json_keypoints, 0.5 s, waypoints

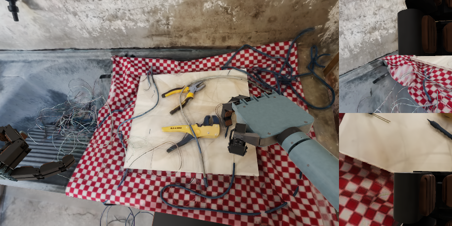R 440 -85 144, -39 3 -92, -92 0 39, 85, tips -75 -65 115, -92 -147 119, -86 -193 106, -14 -81 61, 5 -92 53. L 362 428 205, 93 2 -35, 2 -100 -2, 147, tips -81 47 121, -118 210 87, -92 222 82, -12 82 61, 8 92 53. Camera 292 -9 604, 39 21 -90, 16 -97 -16
{"right": {"points": [485.9, -89.0, 254.5, 488.0, -85.0, 123.6, 391.2, -85.3, 164.2], "thumb": [-75.3, -64.7, 114.7], "index": [-91.7, -147.4, 119.0], "middle": [-85.6, -192.6, 106.2], "ring": [-14.2, -81.4, 61.1], "little": [5.4, -91.8, 52.8]}, "left": {"points": [249.3, 425.7, 247.0, 362.8, 345.2, 202.6, 360.2, 511.8, 206.5], "thumb": [-80.8, 46.9, 120.7], "index": [-118.0, 210.2, 86.7], "middle": [-92.4, 222.3, 82.1], "ring": [-12.1, 82.4, 61.0], "little": [8.3, 91.6, 52.6]}}

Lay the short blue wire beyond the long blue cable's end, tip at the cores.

{"right": {"points": [481.5, -91.2, 253.5, 481.3, -87.2, 123.6, 389.0, -88.3, 162.2], "thumb": [-75.4, -64.1, 115.0], "index": [-91.4, -147.0, 119.0], "middle": [-86.2, -193.7, 105.6], "ring": [-14.2, -81.6, 61.6]}, "left": {"points": [249.3, 425.7, 247.0, 362.8, 345.1, 202.5, 360.2, 511.8, 206.5], "little": [8.3, 91.7, 52.8]}}
